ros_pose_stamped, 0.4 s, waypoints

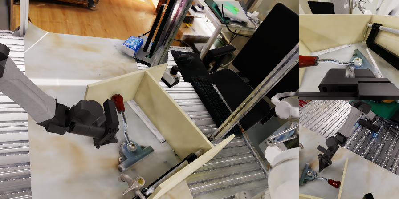R 615 -75 22, 92 -4 -38, -4 -100 0, 0. Camera 325 -509 765, 45 57 -68, 89 -30 34
pose: {position: {x: 0.6150, y: -0.0746, z: 0.0218}, orientation: {x: 0.831, y: -0.018, z: 0.556, w: 0.012}}
gripper: {position: 0.0000}

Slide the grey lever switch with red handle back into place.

pose: {position: {x: 0.6347, y: -0.0752, z: 0.0229}, orientation: {x: 0.829, y: -0.019, z: 0.559, w: 0.013}}
